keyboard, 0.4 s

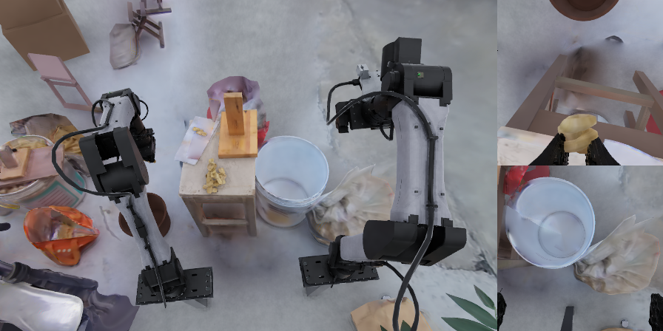R 253 522 444, -4 89 46, 100 -1 9, 94. L -345 763 505, 2 100 -8, -17 8 98, 14. Camera 834, -2 85 53, 100 2 0

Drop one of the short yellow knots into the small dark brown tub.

L> a86 f67 s18 x1
